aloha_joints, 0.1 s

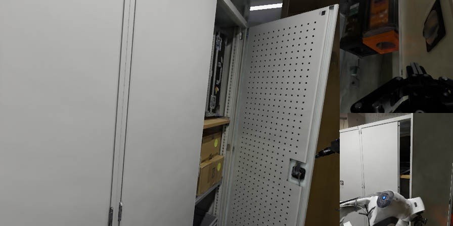R joints 33 -73 -82 -126 -51 140 -29, 375 -493 352, 76 -4 -65, 5 100 0, 0. Camera -147 963 652, 81 -58 -9, -57 -81 9
[0.569, -1.281, -1.435, -2.204, -0.884, 2.443, -0.500, 0.00]

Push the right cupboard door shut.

[0.568, -1.291, -1.434, -2.208, -0.877, 2.442, -0.506, 0.00]
